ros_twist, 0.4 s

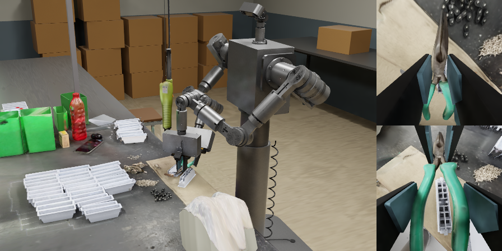R 373 110 97, 46 45 -77, 70 -71 0, 57. L 420 159 100, 0 0 -100, 73 -68 0, 19. Camera 942 1678 871, -32 -88 -34, -94 34 0

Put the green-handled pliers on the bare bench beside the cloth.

right_twist: {linear: {x: 0.000, y: 0.000, z: 0.000}, angular: {x: 0.00, y: 0.00, z: 0.00}}
right_gripper: {position: 0.016}
left_twist: {linear: {x: 0.000, y: 0.000, z: 0.000}, angular: {x: 0.00, y: 0.00, z: 0.00}}
left_gripper: {position: 0.036}
